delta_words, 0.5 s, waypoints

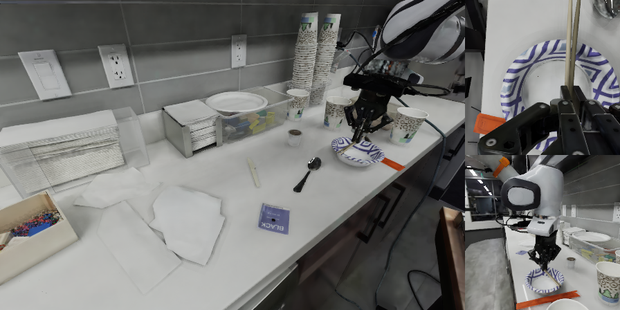R 375 329 592, -14 98 -13, -66 0 75, 9. Camera 405, 0 55 84, 100 0 0

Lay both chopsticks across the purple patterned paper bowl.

R right 17 up 9 away 4 tipaway 1 ccw 1 close 9
